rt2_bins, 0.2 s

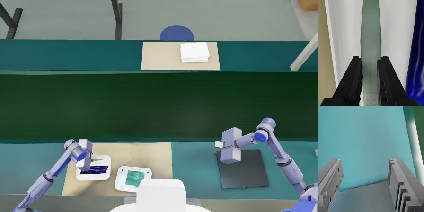R 388 -270 221, 7 42 -91, 98 -17 -1, 30. L 377 405 37, 1 -8 -100, -100 -5 -1, 9. Camera 44 -2 1351, 46 2 -89, 2 -100 -1

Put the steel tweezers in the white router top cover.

0 128 128 128 128 128 128 161 128 128 124 128 128 128 243
